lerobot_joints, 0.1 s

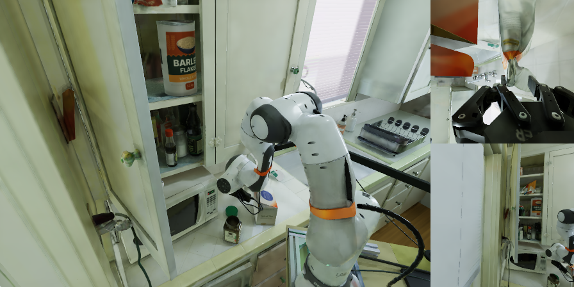R joints -37 30 -8 -129 -105 126 159, 279 -528 168, -28 -87 -41, 95 -31 1, 43. Camera 234 466 940, 21 -83 -51, -97 -24 0
{"j1.pos": -37.0, "j2.pos": 30.1, "j3.pos": -8.4, "j4.pos": -128.6, "j5.pos": -105.3, "j6.pos": 126.3, "j7.pos": 159.4, "grip.pos": 50}

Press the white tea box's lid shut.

{"j1.pos": -36.2, "j2.pos": 16.1, "j3.pos": -7.8, "j4.pos": -141.3, "j5.pos": -101.2, "j6.pos": 129.5, "j7.pos": 155.0, "grip.pos": 3}
